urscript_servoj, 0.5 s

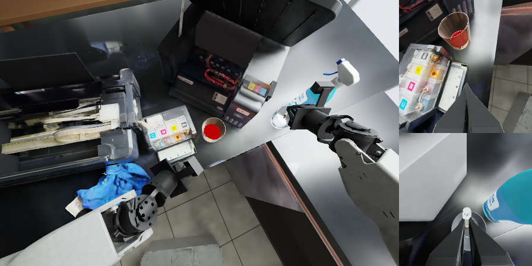R joints -66 -58 67 80 -97 -42 -27, 800 -409 89, 71 0 -71, -1 -100 -1, 8. L joints 82 38 -96 -102 77 41 -14, 646 -38 42, 52 -44 -73, -81 -53 -25, 0. Torso joints -434. Base. Camera 598 -46 535, 28 -10 -96, -7 -99 8
servoj([-1.1592, -1.0128, 1.1709, 1.3978, -1.6854, -0.7290, -0.4732]) # right
rq_move(232) # right
servoj([1.4284, 0.6621, -1.6751, -1.7778, 1.3435, 0.7226, -0.2389]) # left
rq_move(255) # left
set_torso([-0.434])
set_base([0.000, 0.000, 0.0000])

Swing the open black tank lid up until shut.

servoj([-1.1941, -1.0135, 1.2549, 1.3952, -1.7202, -0.6811, -0.4840]) # right
rq_move(255) # right
servoj([1.4228, 0.6586, -1.6773, -1.7704, 1.3358, 0.7136, -0.2370]) # left
rq_move(253) # left
set_base([0.000, 0.000, 0.0003])
